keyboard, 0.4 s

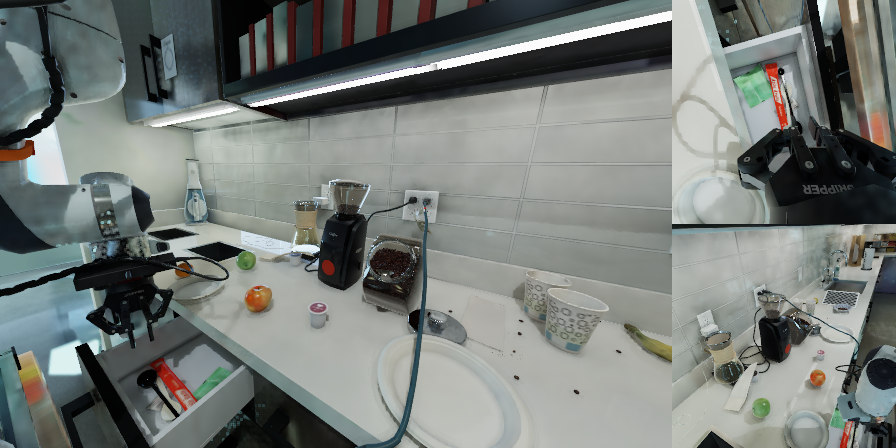R -407 354 396, 17 98 -13, -71 3 -70, 25. Camera 355, 1 21 98, 100 -4 0

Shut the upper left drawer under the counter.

> a33 f2 s14 i2 e23 l3 x1
